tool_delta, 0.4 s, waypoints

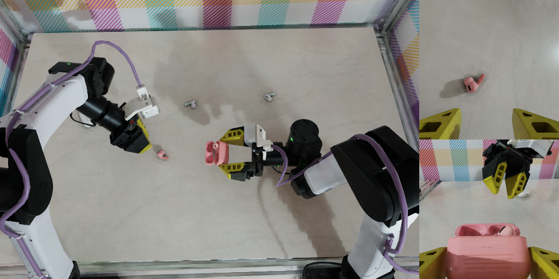R 29 708 293, -100 7 4, 5 1 100, 60. L -160 726 337, 60 78 -17, 32 -43 -84, 40. Camera 812, -1 91 42, 100 1 0

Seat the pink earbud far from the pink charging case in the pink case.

R500500500500500500459 L492494514497514547501
